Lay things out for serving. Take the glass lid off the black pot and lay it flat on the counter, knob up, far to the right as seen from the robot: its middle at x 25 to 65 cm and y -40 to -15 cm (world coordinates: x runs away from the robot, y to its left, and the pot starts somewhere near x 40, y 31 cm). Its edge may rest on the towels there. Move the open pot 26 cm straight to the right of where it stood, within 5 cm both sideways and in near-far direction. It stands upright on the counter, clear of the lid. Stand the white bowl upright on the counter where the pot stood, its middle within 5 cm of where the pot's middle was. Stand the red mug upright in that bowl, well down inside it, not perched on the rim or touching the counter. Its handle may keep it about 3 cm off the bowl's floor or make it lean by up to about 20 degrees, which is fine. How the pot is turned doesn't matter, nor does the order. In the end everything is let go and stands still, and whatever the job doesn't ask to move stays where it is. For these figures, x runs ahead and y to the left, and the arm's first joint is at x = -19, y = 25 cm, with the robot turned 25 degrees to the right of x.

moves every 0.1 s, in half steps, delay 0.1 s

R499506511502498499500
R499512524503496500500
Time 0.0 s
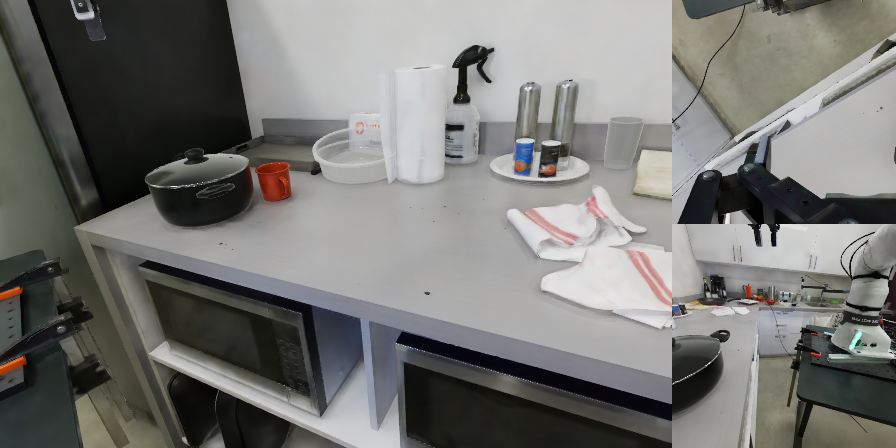C525 R414496405510597477461525589088e323412336

R497524552506492501500
R496536576510488500500
R493552610513486500500
R489564631516484500500
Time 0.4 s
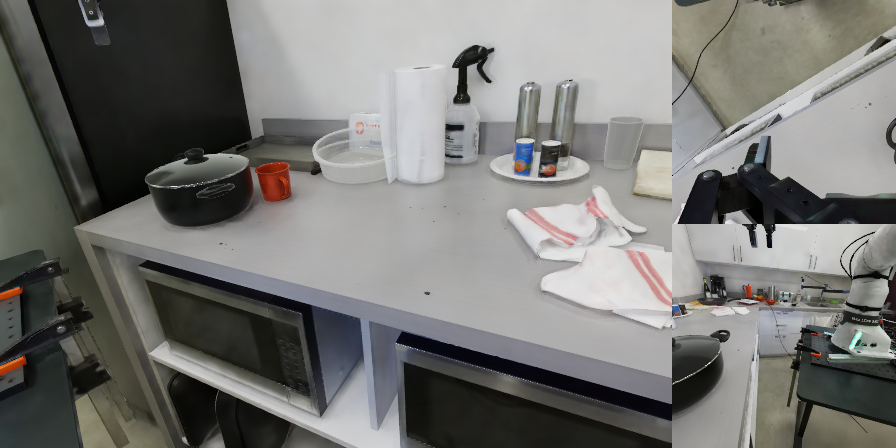C525 R414499412512597481456523587088e325412338

R488572648517482502500
R488574655517480502500
R489574660518480503500
R492570663517480504500
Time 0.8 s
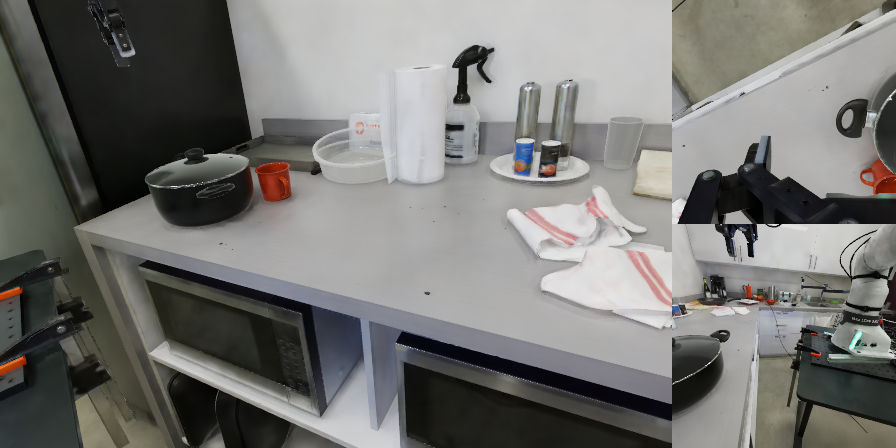C525 R411509432516598490447517583088e333410344

R493570664517480504500
R496570664518480503500
R499570665517480502500
R500570663516480500500
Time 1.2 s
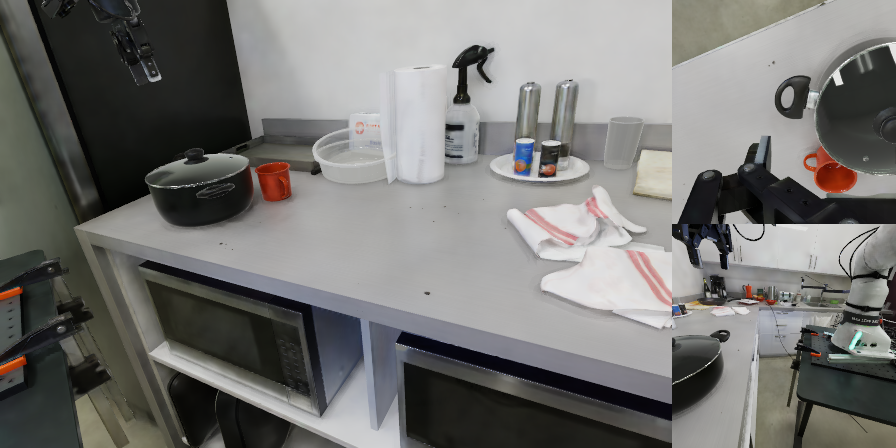C525 R408521457515599503436508576088e347410357

R502566652514482501500
R501560642514484501500
R504550621511486501500
R506540604510490500500
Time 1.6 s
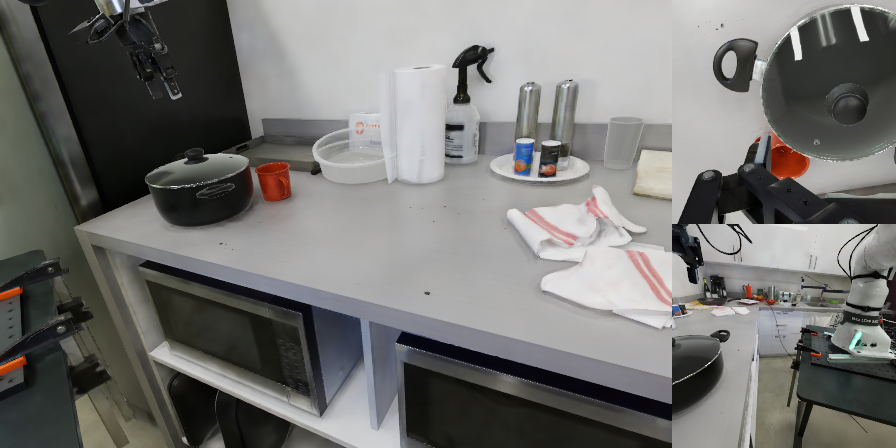C525 R407530476514598511428502570088e359414368

R507528580507492499500
R507518562507496499500
R508508540
R507502528
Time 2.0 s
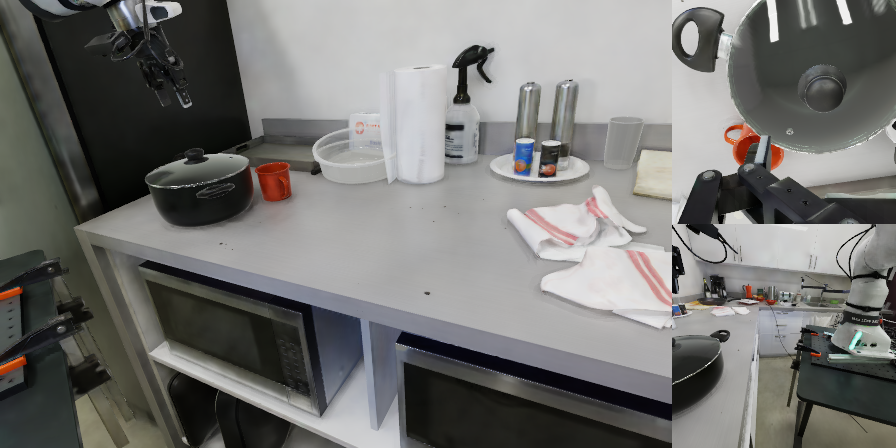C525 R407534485512598514426500567088e365417374

R508498519
R507496515
R507496515
R506496513
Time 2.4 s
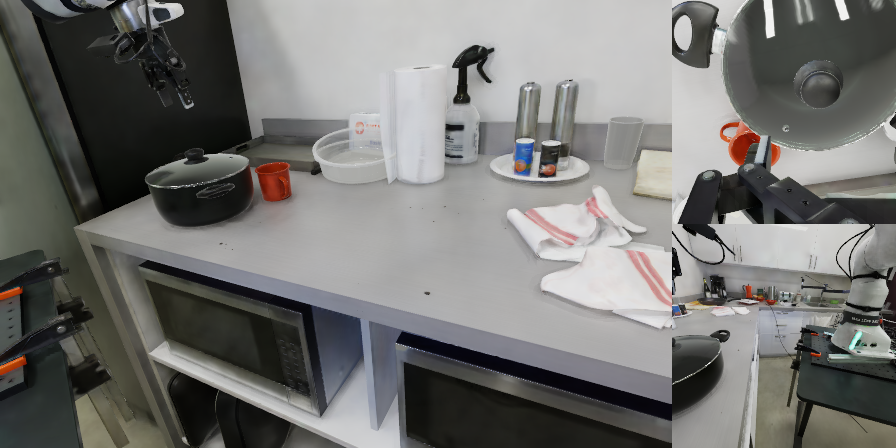C525 R407534486513598515426500567088e366417375

R505498512
R502500509
R501502504
hold
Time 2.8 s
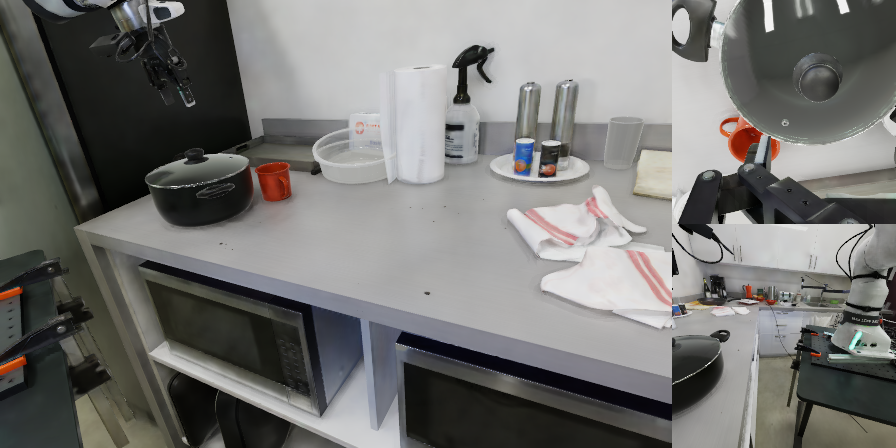C525 R408534487513598515426500567088e366418376

hold
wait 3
R500512500
R500524503
R501556507
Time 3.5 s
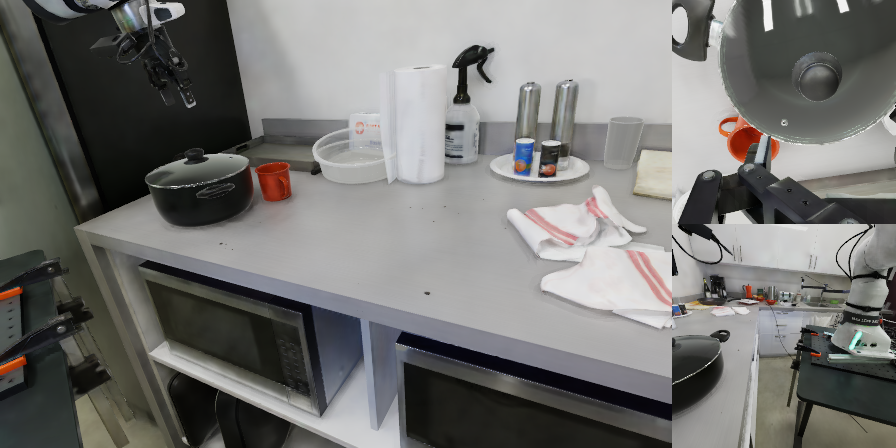C525 R408534487514598515426500567088e367418376

R500584510
R500606510
R502618509
R504608505
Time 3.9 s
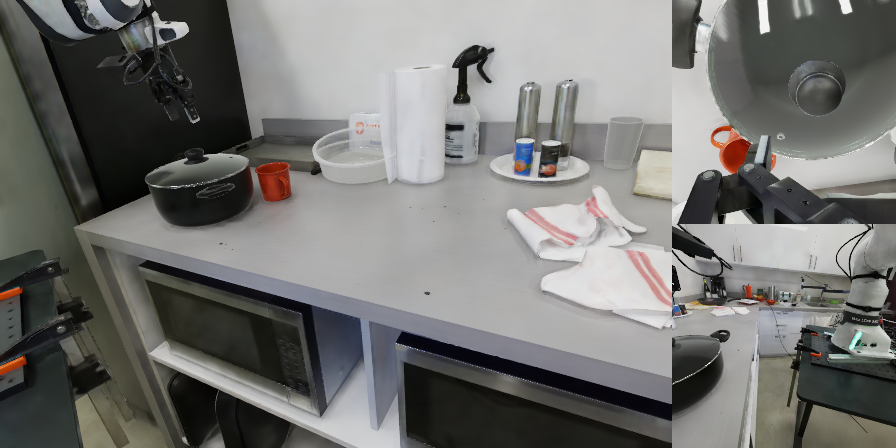C525 R407545489514598515426500567088e371422381

R505592503
R507564505
R509542505
R509522505
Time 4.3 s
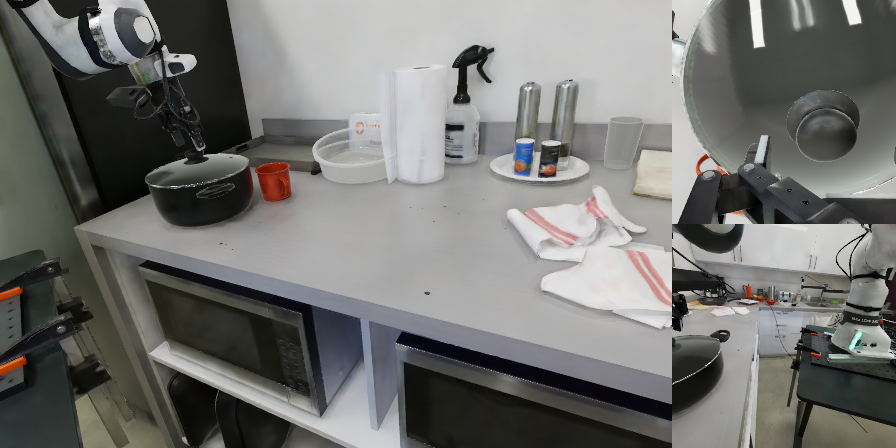C525 R406560489513598515426499567088e376427387

R508508504
R508502501
R508500501
R507500499500500497488
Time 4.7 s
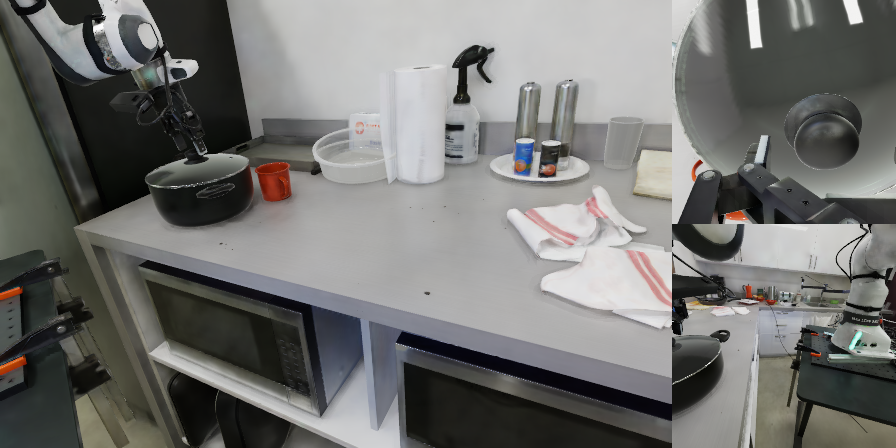C525 R407561489513598515426499567088e377429388

R509500498500500497488
R506500498499500498460
R504500499499500498460
R502500499500500500460
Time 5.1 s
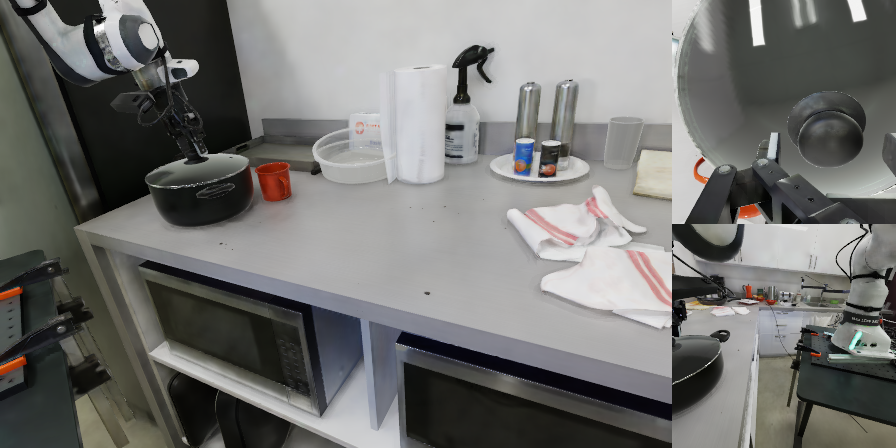C525 R408562489514598515426500567065e377429389

R502500499500500500460
R499500498500500500460
R499500498500500500460
R499500498500500500460
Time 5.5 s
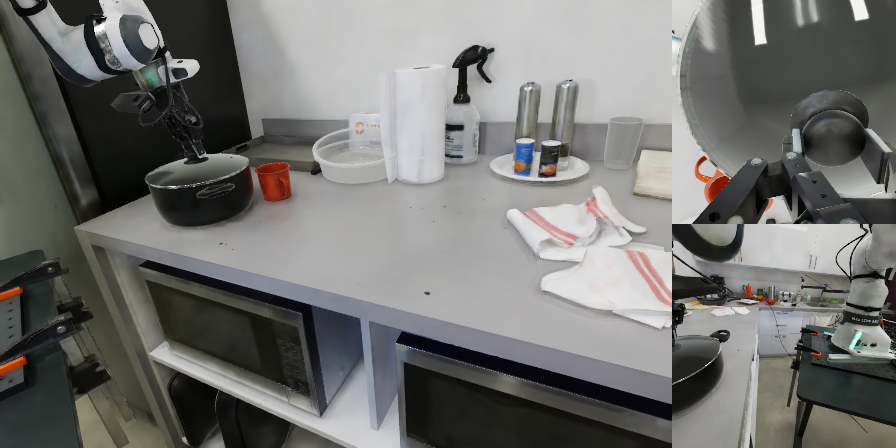C525 R408562489514598515426500567046e376429389

R499500498500500500460
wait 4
R499488498
R499478498
R499460498
R499444498
R499436498
R499434496
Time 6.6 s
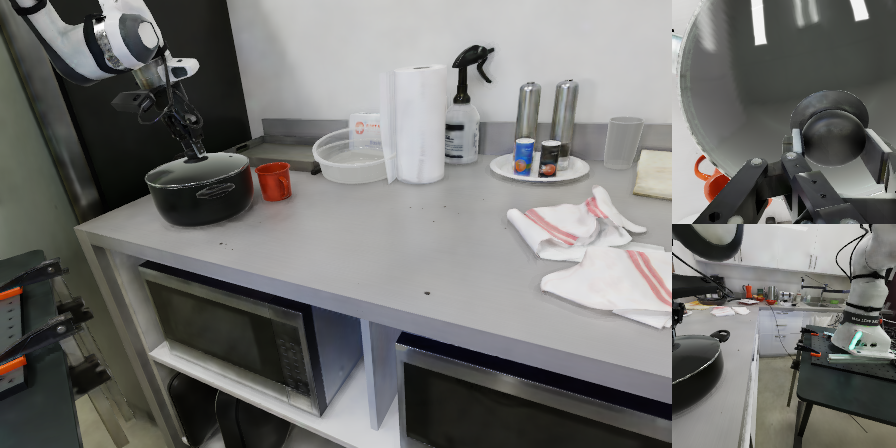C525 R408560490514598516426500567046e376429388

R499444493
R500456490
R500466487
R500470487
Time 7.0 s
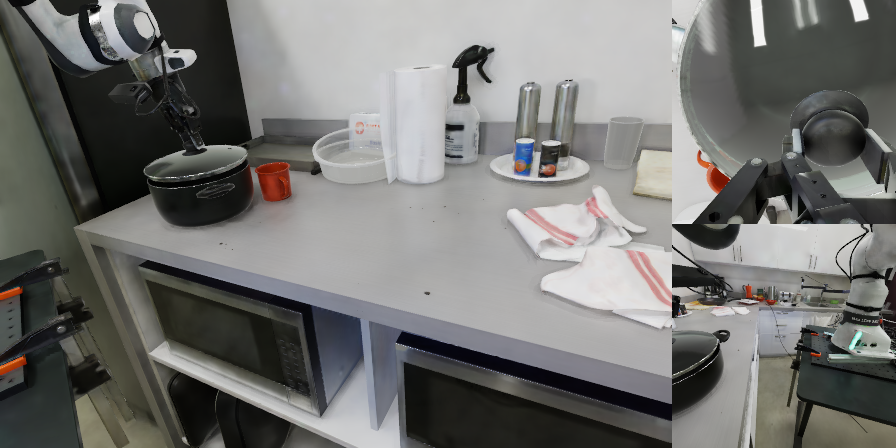C525 R408556491515598516427500568046e375427387

R500472487
R500472490
R499478493
R499488496
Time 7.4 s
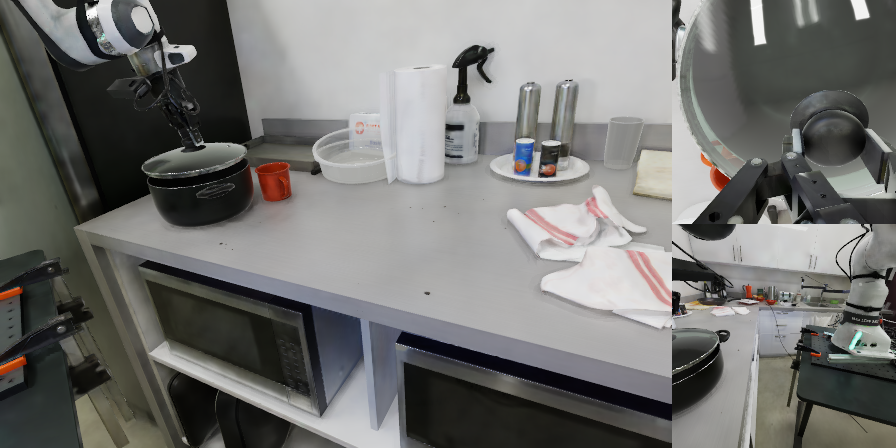C525 R408553489514598515426500567046e374426385

R497498497
hold
R501506502
R501504504
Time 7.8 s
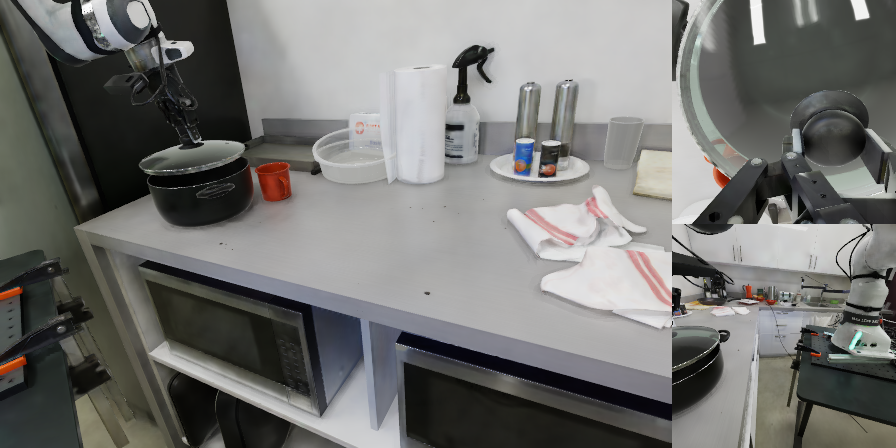C525 R407553488514598515426500567046e373425384

R502502506
R502502506
R514500498
R524496491
R551488473500504500490
R571482457
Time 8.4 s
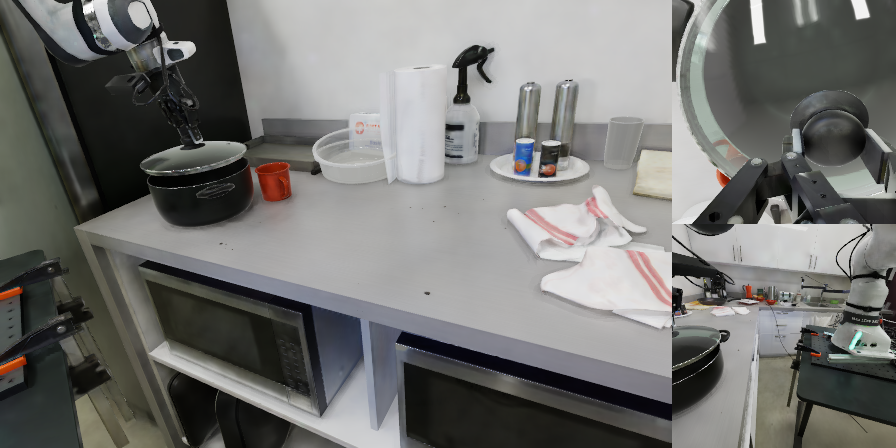C525 R409553487513598515426500567046e374424383

R598470437502508499490
R616462417502510499490
R627460405502510499490
R632460399500510497490
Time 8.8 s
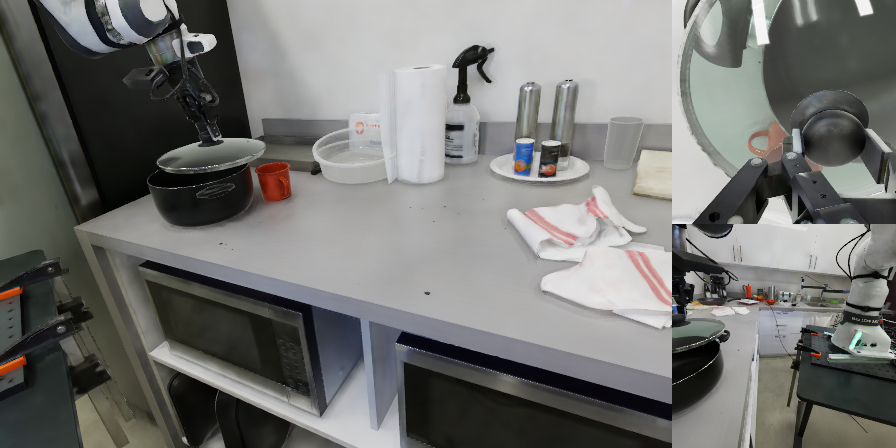C525 R428549477514598515430499571046e377423378

R630470397500510497490
R630480397499510498490
R630498400499510498490
R631510401500510500490
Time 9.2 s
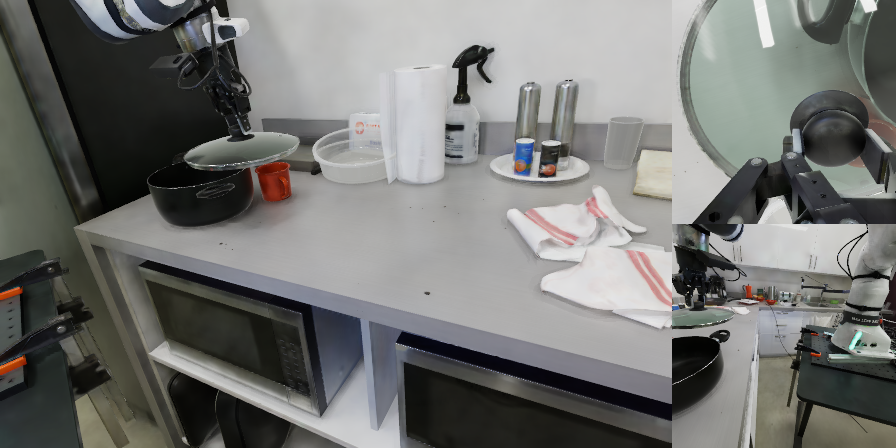C525 R446545463515598514433500574046e379421372

R634526407500510500490
R638538416500510500490
R642554424502510499490
R644564430503510500490
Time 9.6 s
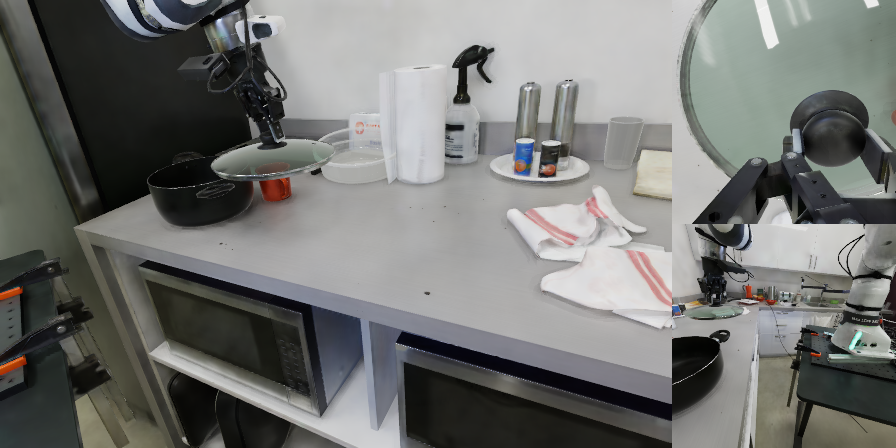C525 R466548445516598511438501578046e385423367

R648570431504510499490
R652570433504510499490
R655572433505510496490
R657572432505510496490
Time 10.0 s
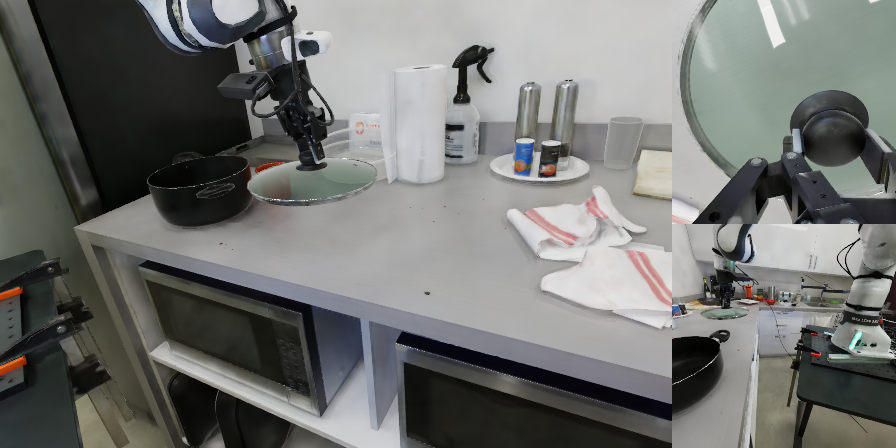C525 R485556431515598510442500582046e395430365

R657572432503510497490
R658572431503510497490
R657574429503510497490
R655574426502510499490
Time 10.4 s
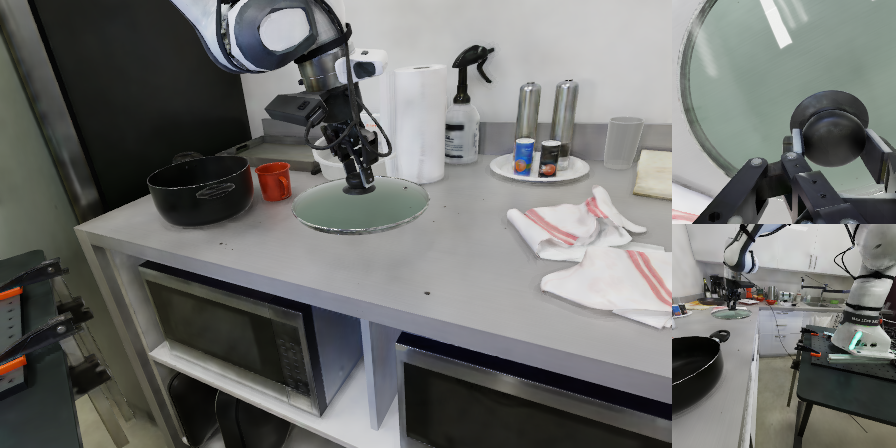C525 R509565416517598511448500585046e408442362

R644574432500508500490
R634574439500508500490
R612574456499506498490
R592574470499506498490
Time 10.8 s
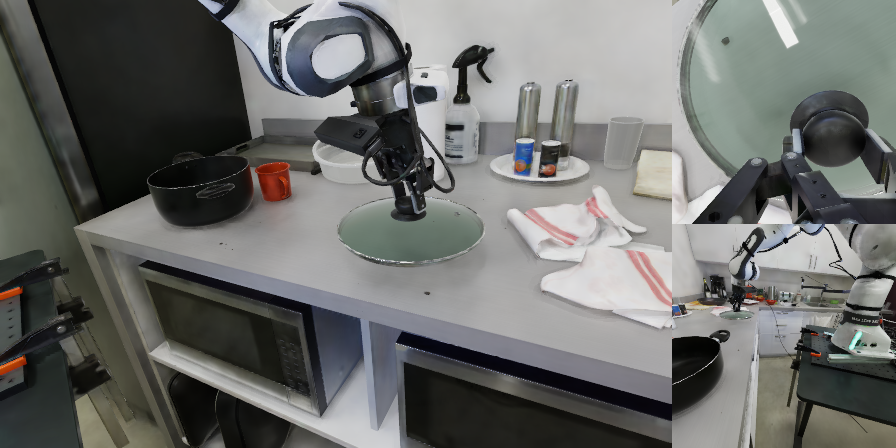C525 R525573405518598511452499587046e416454359

R562572487
R540570501
R525560508
R518552509
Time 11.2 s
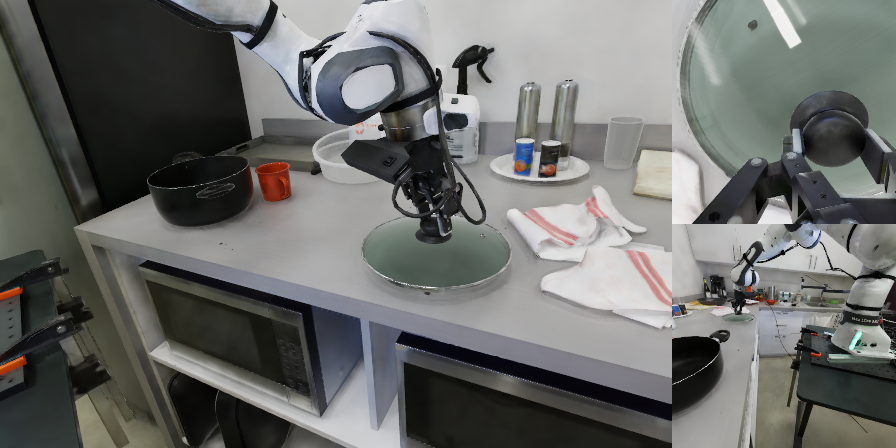C525 R533581401518598511454499589046e421465358

R515536508
R512524508
R512516508
R511514507
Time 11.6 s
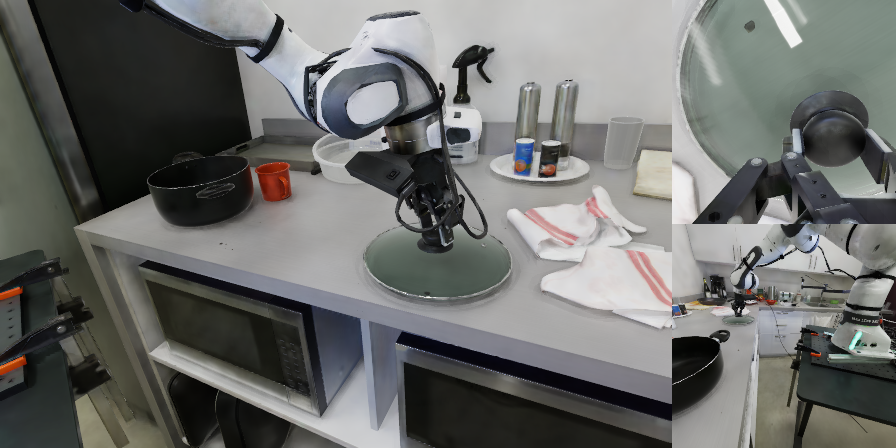C525 R533585401518598511454498589046e422468358

R509514505
R507516505
R505516503
R504512502
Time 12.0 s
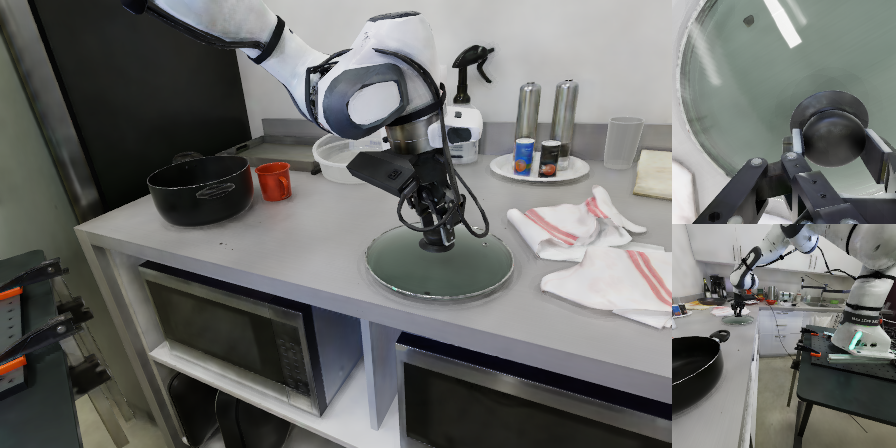C525 R534585402518598511453499588046e422469359

R503506500
hold
hold
R499502496
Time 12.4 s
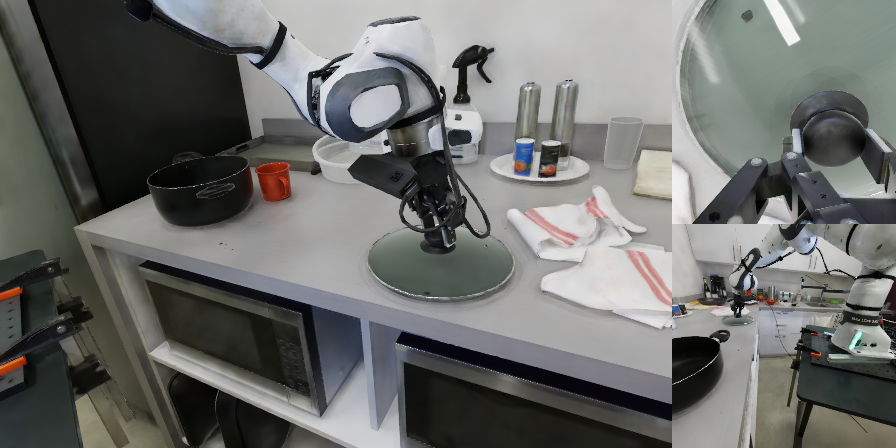C525 R535586402519598510453500588046e422471360

hold
hold
R497502497498500501525
R497500497498500501525
R499500498498500501525
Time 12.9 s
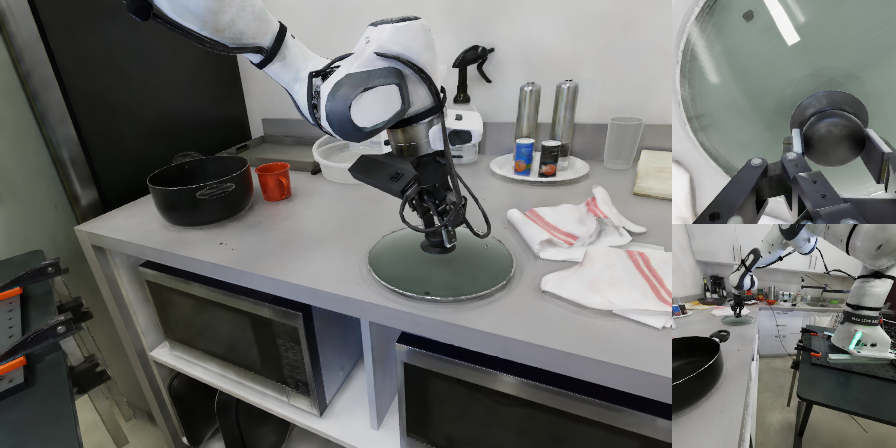C525 R535586402519598510453500588052e422471360

R496502498500500503518
R493492501500500503509
R493478501
R488444505
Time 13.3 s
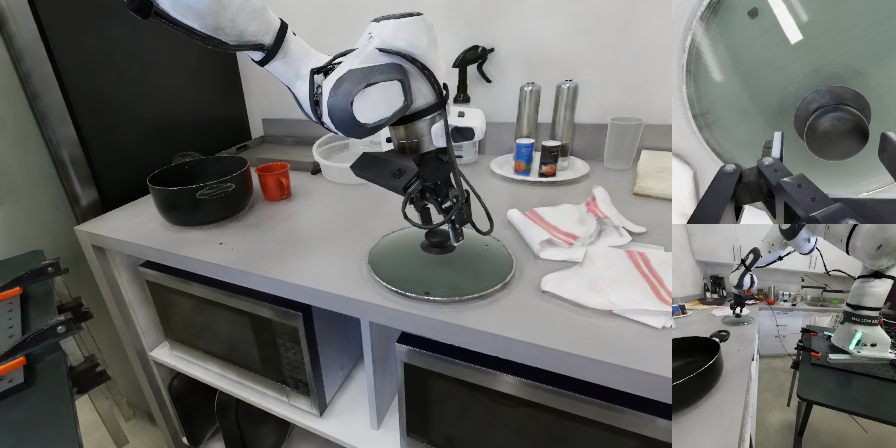C525 R536585402518598509453500588071e422470360

R482412510
R441402536498492504500
R398406562498484507500
R357432585496478511494
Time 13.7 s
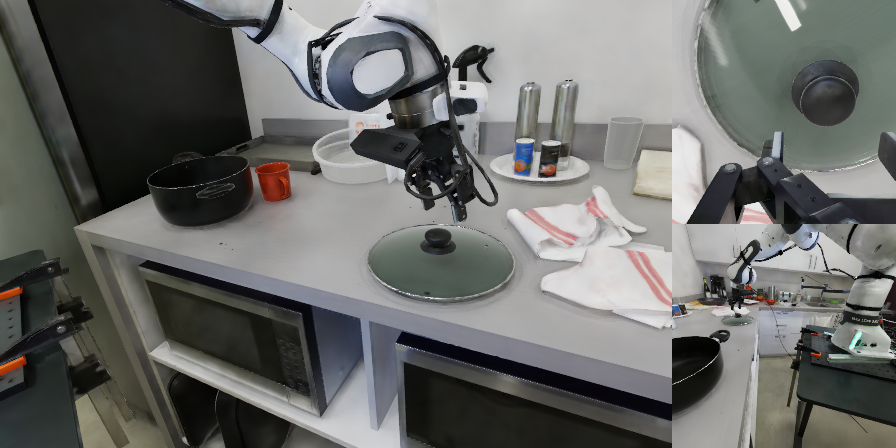C525 R535575404519598510452501588071e420464361

R334456594493474511494
R322472593493474511492
R321478589492474509500
R326478582492474506494
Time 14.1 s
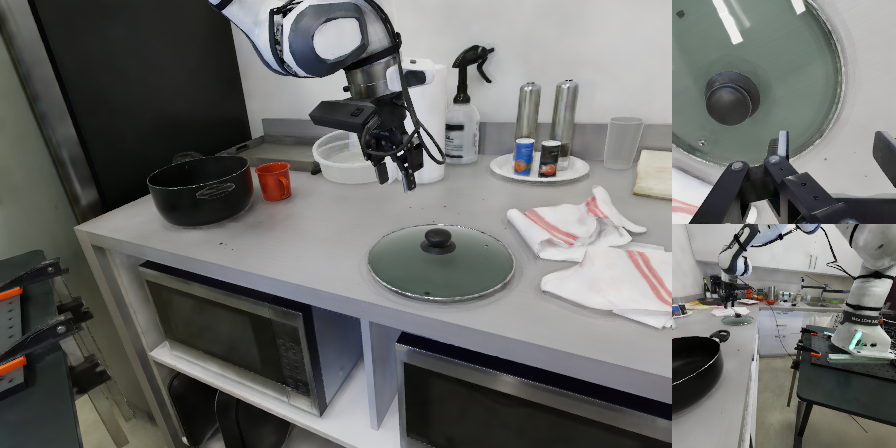C525 R516568421512599510441499581062e414452365

R332476580491474505500
R335474580493474504494
R338474580493474504500
R339474582493474504495
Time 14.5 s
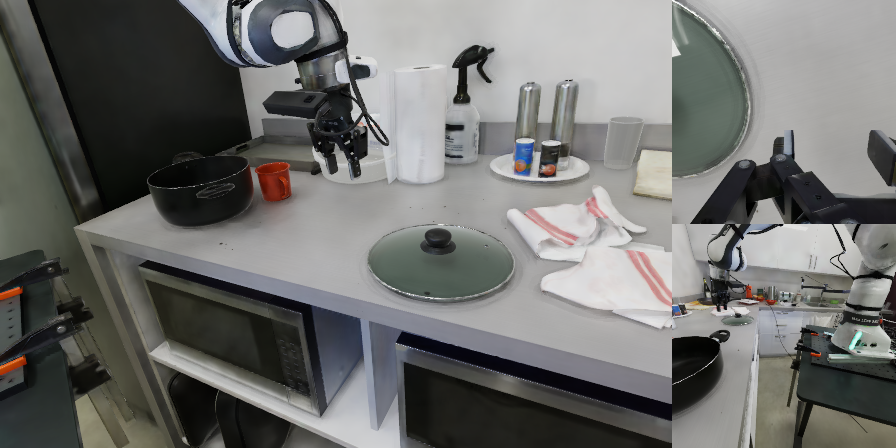C525 R493565437506599509430498572056e406443370

R341474580493474504500
R341474578493474504495
R344474575490474503500
R345474574490474503494
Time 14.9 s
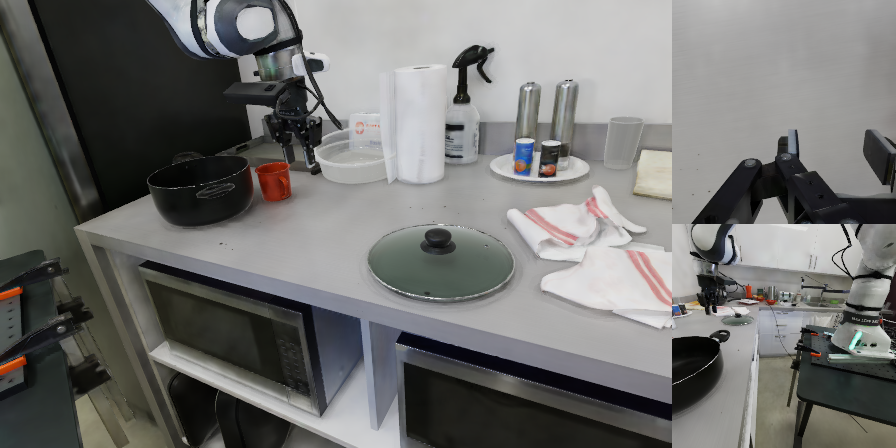C525 R471562453502600508421497561051e399437374

R350476576490476503500
R360478569491478502494
R372480562493478501500
R396484547493482501500
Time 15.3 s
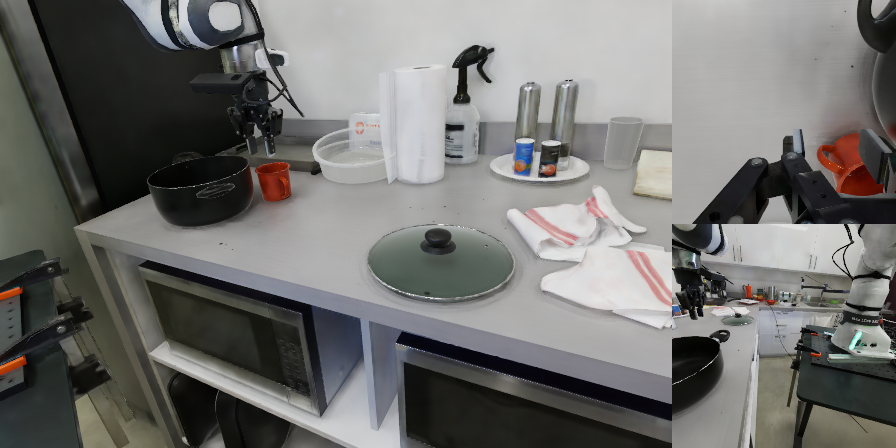C525 R450559468498600505414495551044e393434379

R414486535493484501500
R440490519494490499500
R459492510496492498500
R477494501497496497500
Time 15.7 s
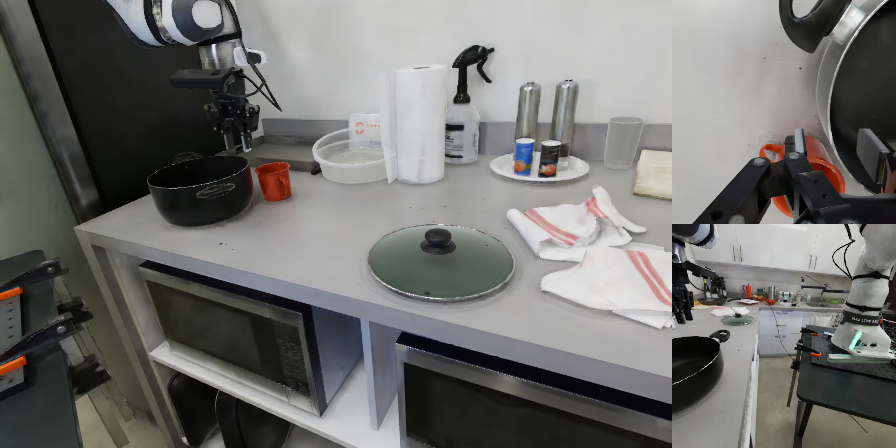C525 R437558476495600503410494544043e390434382

R488494495
R494494492
R494494492
R494494492
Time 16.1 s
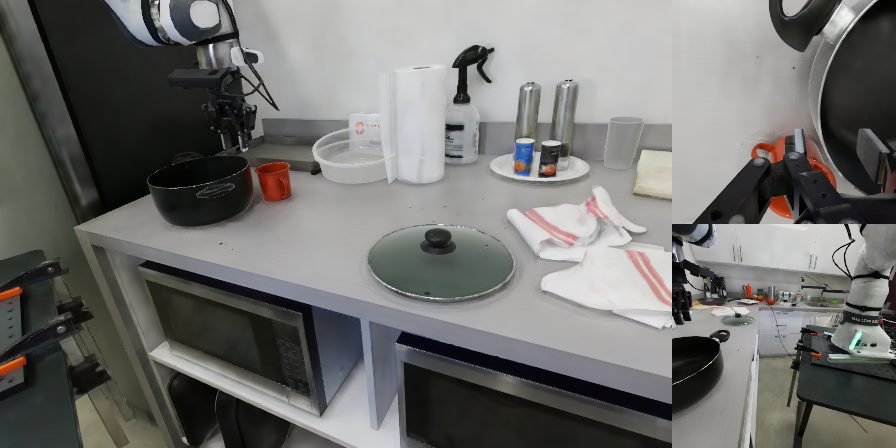C525 R435557477495600503410494543043e390433383

R492496491
R492496491
R495498491
R496500493
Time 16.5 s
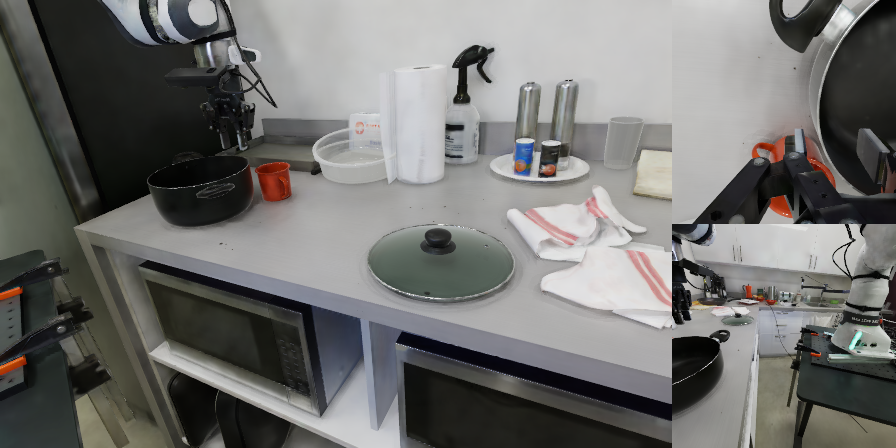C525 R435557477496600502410496543043e389433383

R499500496
hold
hold
hold
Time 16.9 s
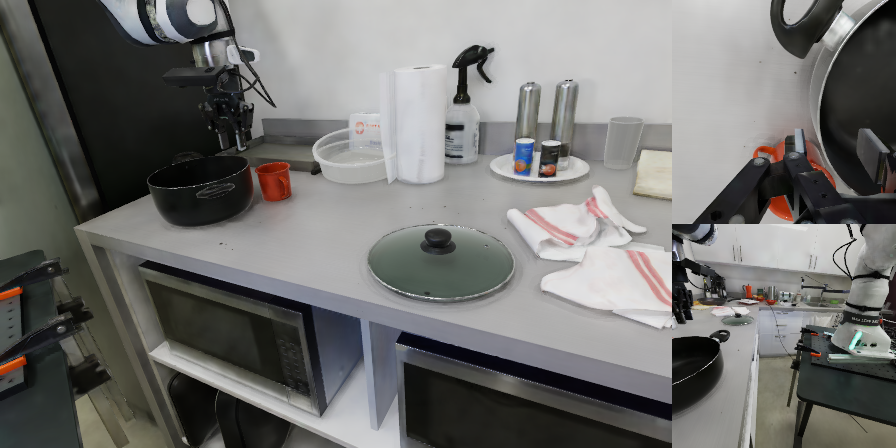C525 R434557476496600501410496543043e389433382

hold
R500518503
R500534503
R498570504
R499600508
R502616512
R503620516
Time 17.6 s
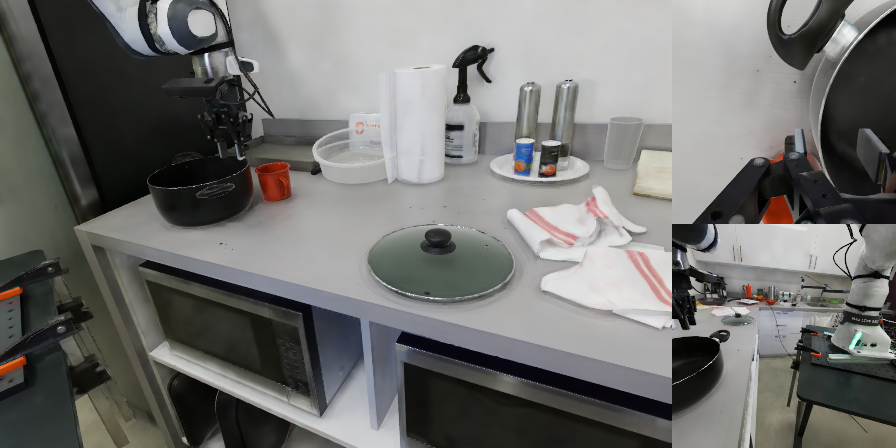C525 R433564474496600500410497543043e391435383

R505598519
R507574520
R511544522
R516526523
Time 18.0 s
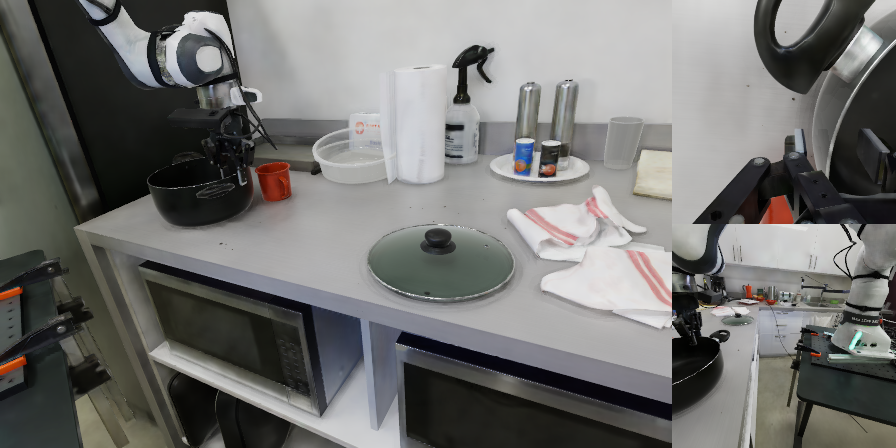C525 R432577473495600500410495543043e395441386

R516516523
R517514520
R515516518502500496492
R514516517502500496492
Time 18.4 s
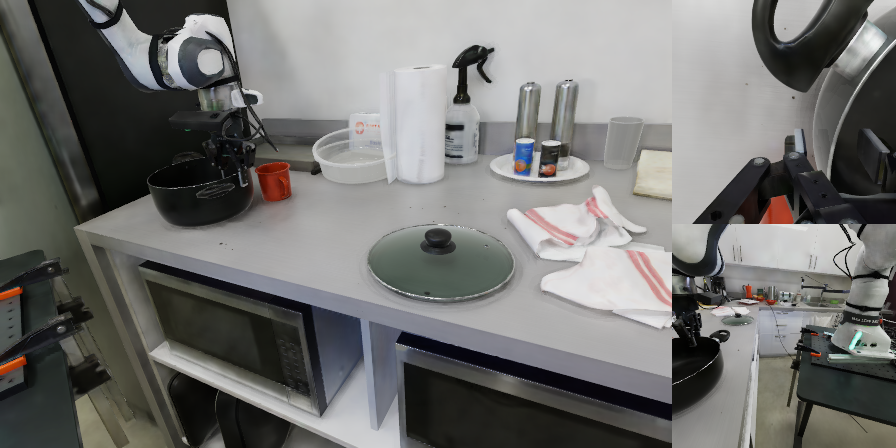C525 R432577474495600501410495543042e395442387

R511516517502500499460
R506512513502500499465
R505508509500500500467
R503502503500500500478
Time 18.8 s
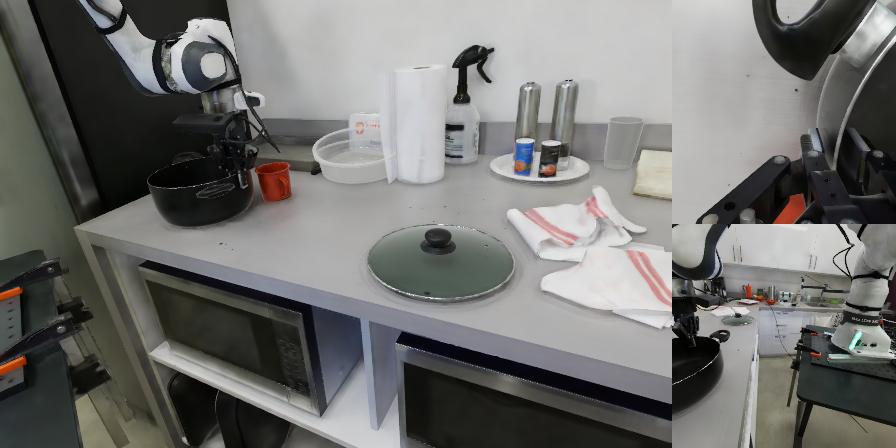C525 R433579476496600501410496543017e395443389

R503498500500500500488
R497498500
R496498498
R496498498
R496498498
R496498498
R496498498
R496498498
R496486498
R496476498
R496458498
R496440498
R496434498
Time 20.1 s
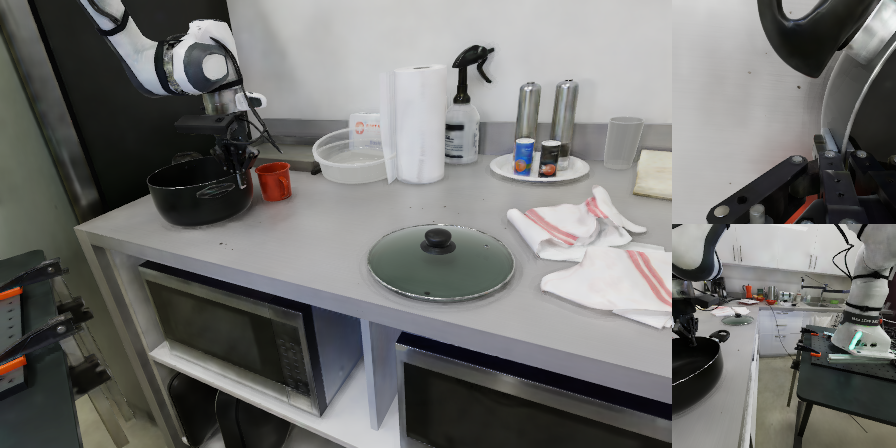C525 R434580476497600501410497543004e395444389

R497432497
R498438494
R498446491
R497454490
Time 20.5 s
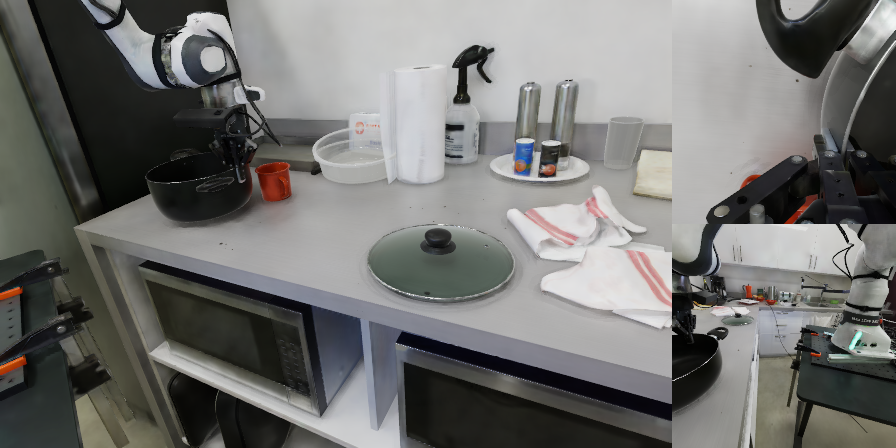C525 R434576477498600501409497542004e394442389

R495458491
R495460491
R496462493
R495470494
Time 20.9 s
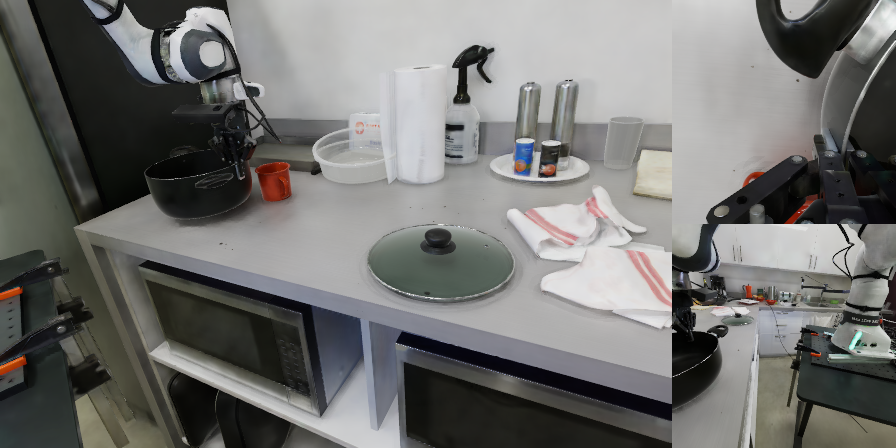C525 R434573477497600501410497543004e394440387

R495484497
R496498498
R497506500
R501510502
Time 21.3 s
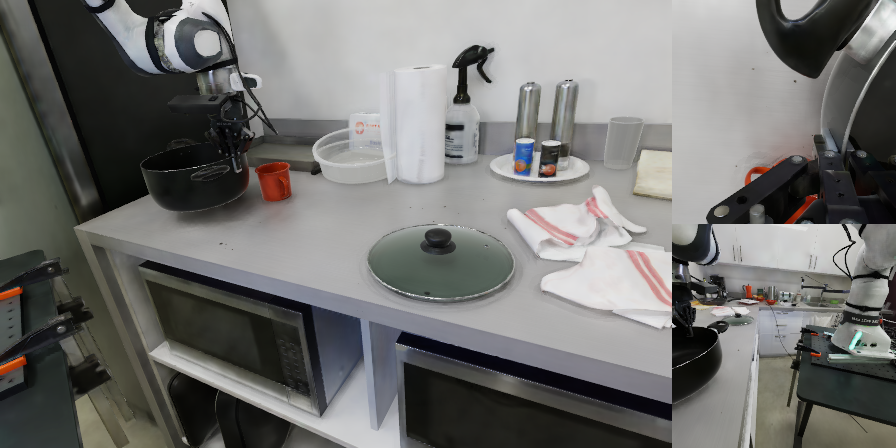C525 R433570476497600501410497543004e392438386

R504508505
R505504506
R506504508
R506504508
R511502494502496499496
R515500480502494499496
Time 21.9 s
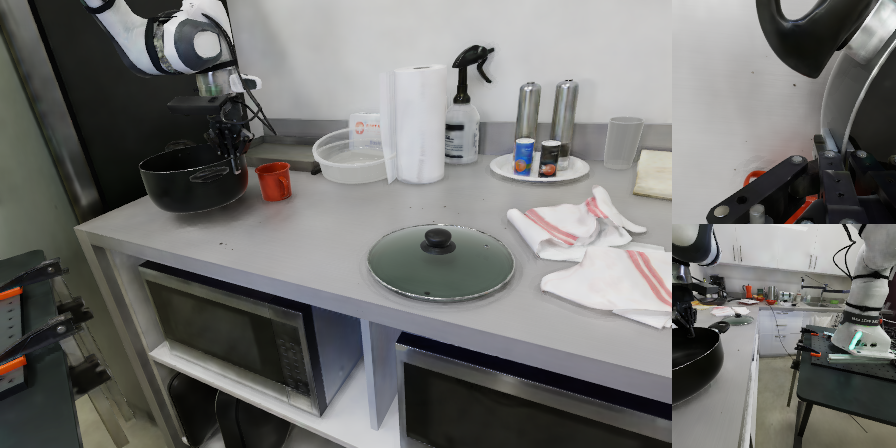C525 R433570475496600500409496542004e393438386

R529494447502484499496
R542488419502478499496
R565482397502466499496
R583474384502458499496
